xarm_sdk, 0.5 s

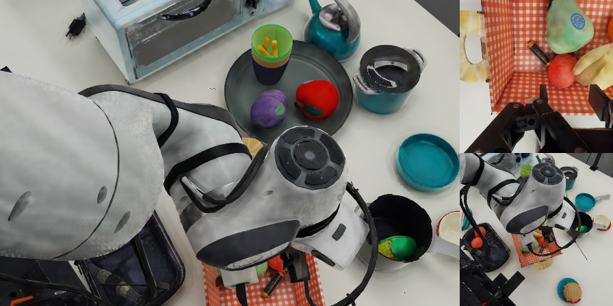R 507 -109 136, 4 3 -100, 49 87 4, 50. Camera 280 -258 960, 28 35 -89, 78 -63 0
arm.set_servo_cartesian([507.0, -109.3, 136.0, 177.5, 1.3, 150.4])
arm.set_gripper_position(478)

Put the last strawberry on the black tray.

arm.set_servo_cartesian([514.9, -110.6, 128.0, 176.4, 0.1, 151.3])
arm.set_gripper_position(482)
